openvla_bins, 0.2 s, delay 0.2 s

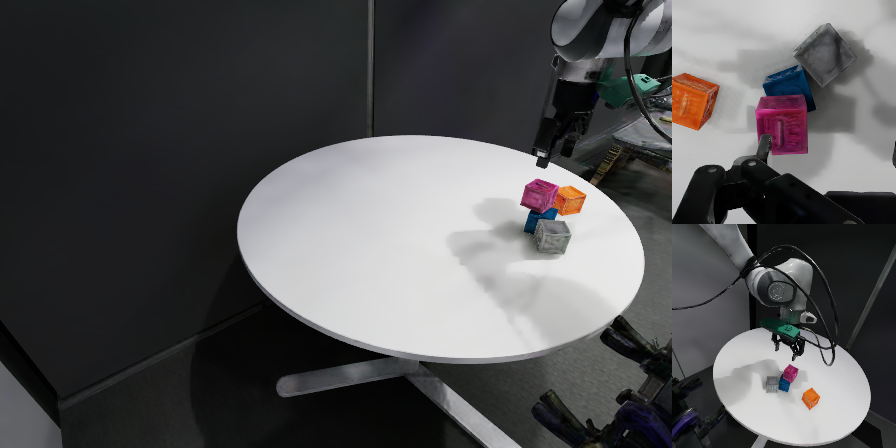R 455 -129 777, 3 83 56, -83 33 -45, 88. Camera 533, -4 -83 -56

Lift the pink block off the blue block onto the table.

131 133 137 127 127 126 255
